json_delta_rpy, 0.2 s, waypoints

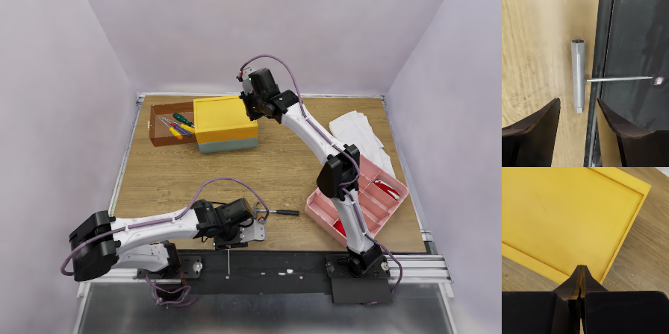R 503 51 195, 62 44 -65, 58 -82 0, 0. L 77 113 62, 1 -33 -95, -100 -4 0, 36. Camera -156 50 961, 49 -1 -87, 0 -100 1

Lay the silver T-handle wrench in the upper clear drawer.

{"right": {"position": {"x": 0.1, "y": -1.9, "z": 0.3}, "rotation": {"roll": 0.0, "pitch": -0.1, "yaw": -0.1}}, "left": {"position": {"x": 4.0, "y": -12.4, "z": -19.8}, "rotation": {"roll": -1.1, "pitch": -0.8, "yaw": -0.2}}}
